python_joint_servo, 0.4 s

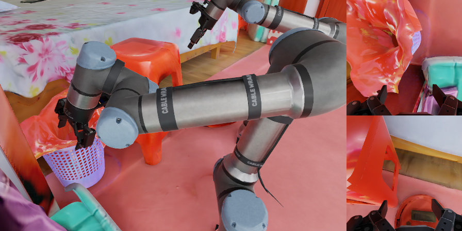R joints -73 -52 -113 -77 81 16, 370 -372 431, 50 -1 -87, -2 -100 0, 87. L joints -71 -77 -114 -50 84 124, 531 320 327, 49 6 -87, -84 30 -45, 88. Camera 49 693 761, 30 -77 -56, -93 -37 0
right.servo_j([-1.269, -0.914, -1.964, -1.340, 1.415, 0.279])
right.gripper.move(0.087)
left.servo_j([-1.235, -1.343, -1.997, -0.866, 1.462, 2.164])
left.gripper.move(0.088)

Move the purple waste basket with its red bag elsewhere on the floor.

left.servo_j([-1.326, -1.425, -2.011, -0.740, 1.505, 2.425])
